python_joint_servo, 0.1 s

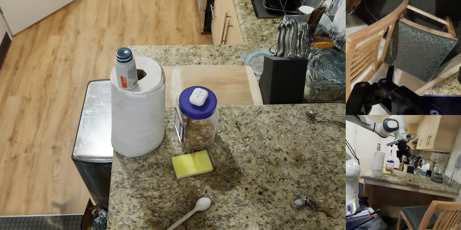R joints -13 -48 -10 -143 -19 112 -10, 325 -206 271, 20 -26 -94, 15 96 -23, 89. Camera 134 7 903, 46 40 -80, 66 -75 1
arm.servo_j([-0.224, -0.835, -0.183, -2.491, -0.333, 1.952, -0.178])
arm.gripper.move(0.089)

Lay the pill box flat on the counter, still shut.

arm.servo_j([-0.066, -0.811, -0.167, -2.481, -0.262, 1.993, -0.305])
